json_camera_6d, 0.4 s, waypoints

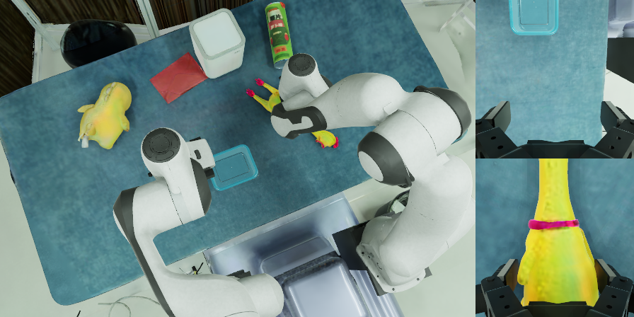R 161 -160 1493, 0 23 97, -65 74 -17, 70. L -139 59 1152, -1 25 97, 36 90 -23, 85. Camera 1449, 0 -23 -97
{"right": {"position": [0.161, -0.160, 1.493], "rotation": [0.762, 0.630, -0.151, -0.648, 0.741, -0.174], "gripper": 0.070}, "left": {"position": [-0.139, 0.059, 1.152], "rotation": [0.932, -0.349, 0.098, 0.363, 0.902, -0.235], "gripper": 0.085}}

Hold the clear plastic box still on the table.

{"right": {"position": [0.158, -0.161, 1.492], "rotation": [0.764, 0.629, -0.147, -0.645, 0.744, -0.173], "gripper": 0.085}, "left": {"position": [-0.139, 0.059, 1.152], "rotation": [0.932, -0.349, 0.097, 0.363, 0.902, -0.235], "gripper": 0.085}}
